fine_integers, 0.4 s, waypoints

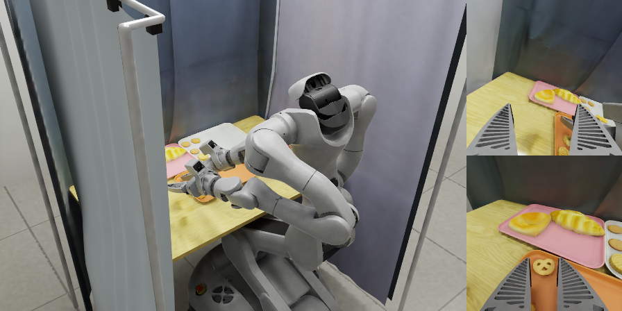R 516 124 34, 74 35 -58, 43 -90 0, 52. L 360 264 184, 94 1 -34, 12 -94 31, 119. Camera -851 1013 1235, 64 -53 -56, -64 -77 0
51580,12397,3441,-25581,-5867,-13271,5210,35981,26391,18388,23970,4121,16797,11922

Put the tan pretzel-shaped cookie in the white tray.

51968,12606,2538,-25522,-5825,-13303,5312,35981,26391,18387,23970,4121,16797,11902
